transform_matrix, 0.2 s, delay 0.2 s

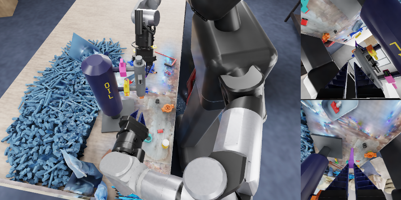R 279 -129 189, 6 39 -92, -98 -15 -13, 15. L 308 136 257, -16 -88 -44, 77 -39 51, 19. Camera 278 469 887, -3 -53 -85, -100 5 0
right matrix: 0.190 -0.980 0.064 0.279 -0.910 -0.151 0.386 -0.129 -0.369 -0.132 -0.920 0.189; gripper: 0.015
left matrix: 0.624 0.765 -0.158 0.308 0.257 -0.392 -0.883 0.136 -0.738 0.510 -0.442 0.257; gripper: 0.019

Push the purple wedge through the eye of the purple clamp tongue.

right matrix: 0.383 -0.905 0.184 0.295 -0.796 -0.223 0.563 -0.104 -0.469 -0.363 -0.806 0.222; gripper: 0.000
left matrix: 0.623 0.766 -0.158 0.308 0.257 -0.392 -0.883 0.136 -0.738 0.510 -0.442 0.257
